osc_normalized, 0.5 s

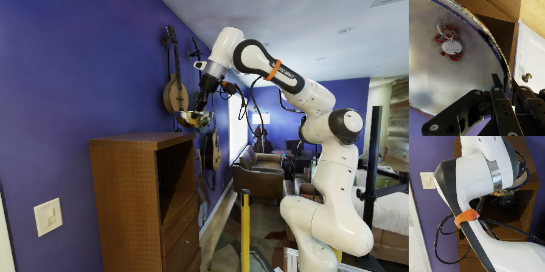R 453 9 701, 50 4 -86, -53 80 -27, 11. Camera 113 620 695, 43 -89 -12, -90 -43 -4

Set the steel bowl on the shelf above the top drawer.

[-0.248, -0.030, -0.210, 0.002, -0.003, 0.001, 1.00]
